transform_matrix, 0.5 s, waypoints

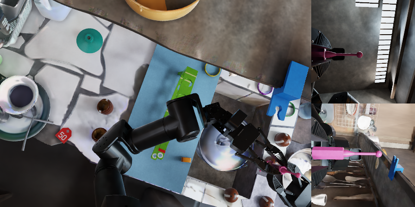R 291 -151 580, 36 88 30, 92 -40 6, 43. L 294 -136 617, -39 -88 28, -92 39 -5, 22. Camera 217 299 1380, 16 -7 -98, 33 -94 12
right matrix: -0.176 0.916 0.361 0.291 -0.254 -0.397 0.882 -0.151 0.951 0.064 0.302 0.580; gripper: 0.043
left matrix: 0.065 -0.917 -0.393 0.294 0.272 0.395 -0.878 -0.136 0.960 -0.050 0.275 0.617; gripper: 0.022

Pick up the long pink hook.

right matrix: -0.169 0.917 0.363 0.293 -0.252 -0.396 0.883 -0.146 0.953 0.057 0.298 0.581; gripper: 0.000
left gripper: 0.000
